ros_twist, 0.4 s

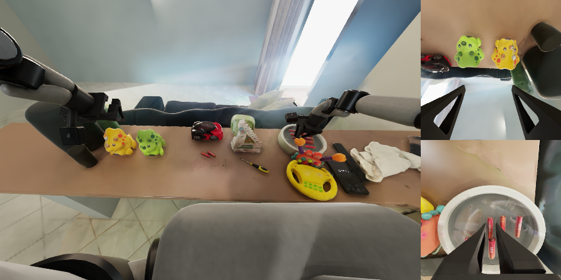R 509 -357 43, 2 17 -99, 98 -18 -1, 19. L 408 387 228, 46 2 -89, -3 100 1, 90. Base. Camera 64 61 491, 69 -1 -73, 0 -100 0

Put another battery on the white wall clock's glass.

right_twist: {linear: {x: 0.007, y: 0.011, z: 0.024}, angular: {x: -0.01, y: -0.02, z: 0.02}}
right_gripper: {position: 0.023}
left_twist: {linear: {x: 0.000, y: 0.000, z: 0.000}, angular: {x: 0.00, y: 0.00, z: 0.00}}
left_gripper: {position: 0.090}
cmd_vel: {linear: {x: 0.000, y: 0.000}, angular: {z: 0.000}}
